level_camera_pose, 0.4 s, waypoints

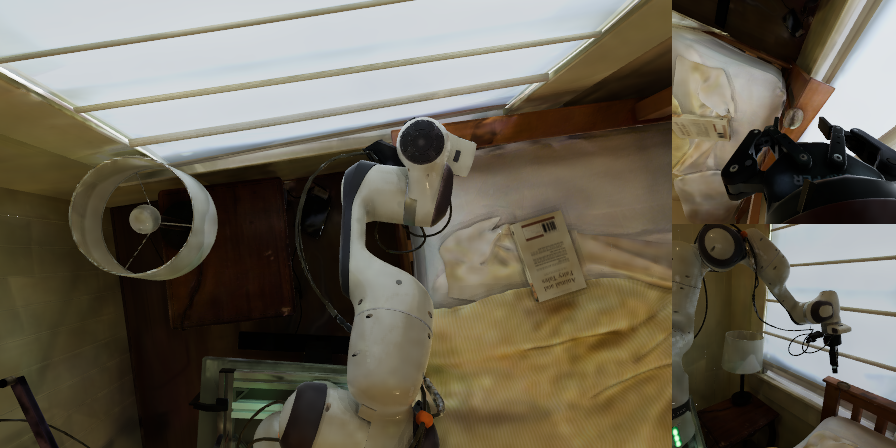R 201 1158 208, 20 97 13, -49 -1 87, 71. Camera 1348, 0 100 5, 100 0 0
R550789302520597513451499587071

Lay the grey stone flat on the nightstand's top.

R556790305522597510457500590071
